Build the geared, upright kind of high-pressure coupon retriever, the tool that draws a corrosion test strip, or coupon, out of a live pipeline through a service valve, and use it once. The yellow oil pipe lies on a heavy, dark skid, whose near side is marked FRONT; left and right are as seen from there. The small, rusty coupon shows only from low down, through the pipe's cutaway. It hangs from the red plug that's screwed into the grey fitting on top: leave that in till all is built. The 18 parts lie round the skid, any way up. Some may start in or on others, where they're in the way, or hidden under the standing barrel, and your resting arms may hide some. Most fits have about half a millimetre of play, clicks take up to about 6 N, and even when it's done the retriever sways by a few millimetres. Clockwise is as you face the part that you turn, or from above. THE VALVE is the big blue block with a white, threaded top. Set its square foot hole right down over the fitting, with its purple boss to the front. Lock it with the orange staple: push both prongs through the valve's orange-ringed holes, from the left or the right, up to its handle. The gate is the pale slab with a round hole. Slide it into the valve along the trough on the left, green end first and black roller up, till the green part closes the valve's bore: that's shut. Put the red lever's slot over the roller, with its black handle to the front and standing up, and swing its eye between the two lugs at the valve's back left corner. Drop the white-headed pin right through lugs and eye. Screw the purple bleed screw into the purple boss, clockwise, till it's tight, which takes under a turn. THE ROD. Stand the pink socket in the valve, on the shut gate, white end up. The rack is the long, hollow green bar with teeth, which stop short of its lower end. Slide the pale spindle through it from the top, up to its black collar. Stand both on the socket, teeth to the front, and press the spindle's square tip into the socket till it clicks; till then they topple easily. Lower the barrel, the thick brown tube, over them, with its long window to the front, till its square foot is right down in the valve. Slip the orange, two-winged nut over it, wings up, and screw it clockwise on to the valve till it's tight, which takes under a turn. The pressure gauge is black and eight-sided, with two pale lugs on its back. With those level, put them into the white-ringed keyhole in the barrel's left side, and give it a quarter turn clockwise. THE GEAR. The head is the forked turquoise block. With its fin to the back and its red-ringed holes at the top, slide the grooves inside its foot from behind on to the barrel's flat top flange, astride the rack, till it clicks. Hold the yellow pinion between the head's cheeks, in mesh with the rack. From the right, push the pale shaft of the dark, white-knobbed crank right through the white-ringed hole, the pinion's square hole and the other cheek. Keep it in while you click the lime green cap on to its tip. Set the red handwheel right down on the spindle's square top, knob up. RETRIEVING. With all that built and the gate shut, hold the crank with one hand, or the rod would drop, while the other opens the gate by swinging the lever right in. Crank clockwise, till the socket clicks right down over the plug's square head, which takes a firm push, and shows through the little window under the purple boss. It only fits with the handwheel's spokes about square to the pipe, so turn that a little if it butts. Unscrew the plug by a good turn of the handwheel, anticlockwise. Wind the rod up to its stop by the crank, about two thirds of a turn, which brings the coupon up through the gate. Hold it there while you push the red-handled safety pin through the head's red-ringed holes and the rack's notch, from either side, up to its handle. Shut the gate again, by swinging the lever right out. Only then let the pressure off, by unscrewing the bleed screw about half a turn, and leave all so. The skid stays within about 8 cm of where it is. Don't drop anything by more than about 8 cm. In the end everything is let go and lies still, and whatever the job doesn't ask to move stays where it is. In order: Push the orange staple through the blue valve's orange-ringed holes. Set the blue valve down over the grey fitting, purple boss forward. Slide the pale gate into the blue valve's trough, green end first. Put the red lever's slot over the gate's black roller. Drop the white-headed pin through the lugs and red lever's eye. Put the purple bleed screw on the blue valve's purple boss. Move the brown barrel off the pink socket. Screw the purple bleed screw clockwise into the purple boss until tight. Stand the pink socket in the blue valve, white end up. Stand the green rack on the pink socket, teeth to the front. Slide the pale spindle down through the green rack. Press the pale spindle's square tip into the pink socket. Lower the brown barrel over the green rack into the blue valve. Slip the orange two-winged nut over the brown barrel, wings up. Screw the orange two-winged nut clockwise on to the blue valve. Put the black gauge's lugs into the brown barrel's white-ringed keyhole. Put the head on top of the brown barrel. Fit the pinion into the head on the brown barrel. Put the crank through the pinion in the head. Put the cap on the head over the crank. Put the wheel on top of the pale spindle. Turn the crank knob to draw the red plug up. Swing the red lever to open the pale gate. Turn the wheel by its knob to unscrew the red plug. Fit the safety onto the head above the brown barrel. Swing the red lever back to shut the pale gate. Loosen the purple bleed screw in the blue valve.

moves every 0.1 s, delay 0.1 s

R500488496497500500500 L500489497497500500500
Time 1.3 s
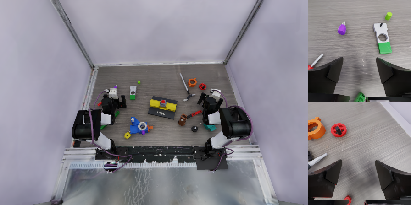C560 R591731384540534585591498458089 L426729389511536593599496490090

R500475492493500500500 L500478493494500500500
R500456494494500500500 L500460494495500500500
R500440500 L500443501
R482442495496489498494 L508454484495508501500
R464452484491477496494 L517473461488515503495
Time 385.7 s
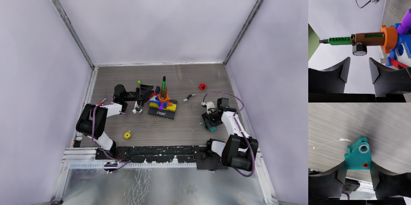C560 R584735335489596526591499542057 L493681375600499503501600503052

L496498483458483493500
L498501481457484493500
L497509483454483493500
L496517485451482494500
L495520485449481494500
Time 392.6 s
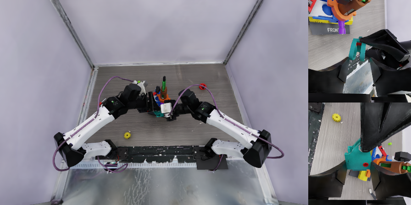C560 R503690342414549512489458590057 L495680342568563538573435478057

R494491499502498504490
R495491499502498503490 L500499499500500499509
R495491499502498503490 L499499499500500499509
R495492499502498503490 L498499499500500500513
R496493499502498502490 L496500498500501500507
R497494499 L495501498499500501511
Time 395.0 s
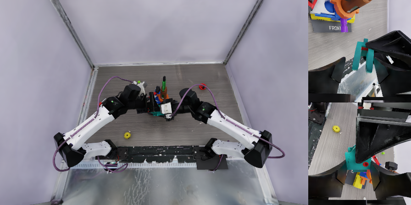C560 R498682340409539509487451586056 L493681341567564537574436479078

R507515502496504494490 L503494500
R504509500497502497490 L503496500
R501503500 L503498501
R499498500 L502498501
R498497500 L502498501
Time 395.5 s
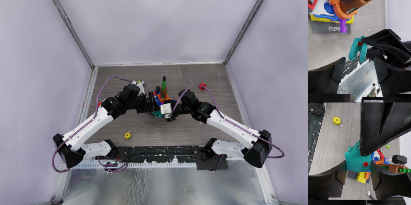C560 R501688341412546512488455588056 L493680341568563538573435478078

R498497499
R498497499
R498497499
R498496499
R498496499 L502499501500501498500
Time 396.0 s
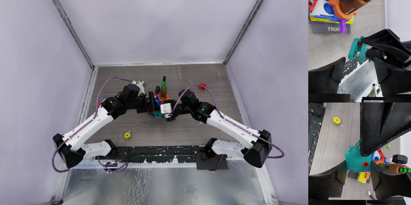C560 R501688341412546512488456589056 L494680341568563538573435478078

R498497499 L503499501501502496500
R498497500 L503501501501503495500
R498497500 L503504500501503495500
R498497500 L501508497500504495500
R499497500 L499508497499504495500
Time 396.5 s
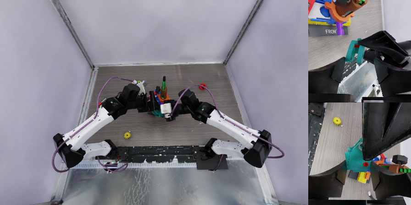C560 R501688341412546511488456589056 L496679342570559539570433476078

R499498500 L498506498500504495500
L499505498500504495500
L500506497500504495495
L499506497500505495495
L499506497500505495495
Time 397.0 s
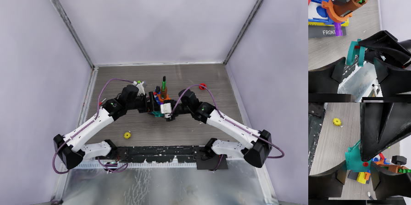C560 R501687341412545511488455589056 L496680342574556538566430474077

L499506497501505495500
L499506496501505495500
L499507496501505495500
L499506497501505495500
L499506497501505495500
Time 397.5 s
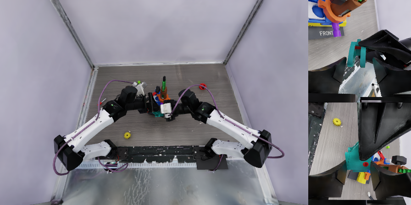C560 R501687341412545511488455589056 L497682342578552536562426473073

L498507497501504495500
L497508497500504496500
L497506497500504497500
L497504497500503498500
L498504496500503499500
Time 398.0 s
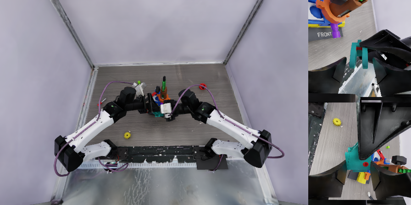C560 R501687341412545511488455589056 L497683343580548535558424471073

L497506495
L497507495
L497507495
L497506496
L497502498
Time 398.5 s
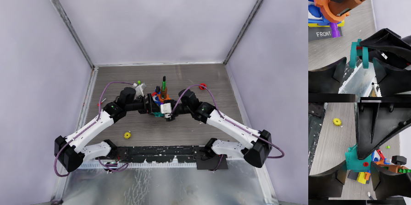C560 R501687341412545511488455589056 L497684342581548533557423471073

hold
hold
hold
hold
hold
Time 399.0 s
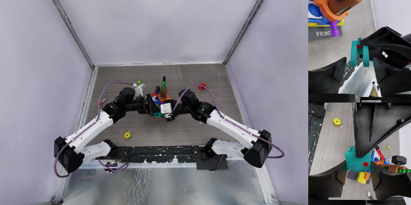C560 R501687341412545511488455589056 L496684342582547532556423469073

hold
L499500500
L498500500
L497499500
L498499500500500500460
L498499499500500500460
L499499499500500500460
L498500499499500501460
L499500499499500501460
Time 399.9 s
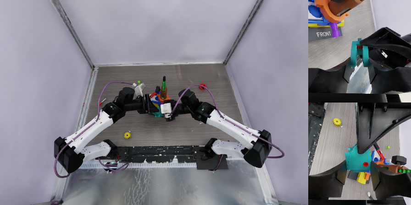C560 R500687341412545511488455589056 L496683342582547533556423469042

L499500499499500500460
hold
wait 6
R500500500500500500514
R500500500500500500513
R501500501500500499512
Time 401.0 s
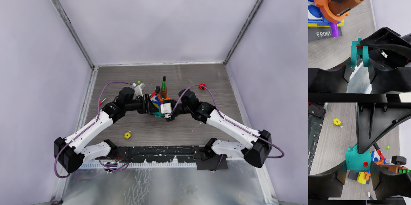C560 R500687341411545511488455589056 L496683342582547533556423469042

L502498501
L504495502503501498490
L504495502503501498490
L504495502503500498490
R511498497 L504495502503500498490
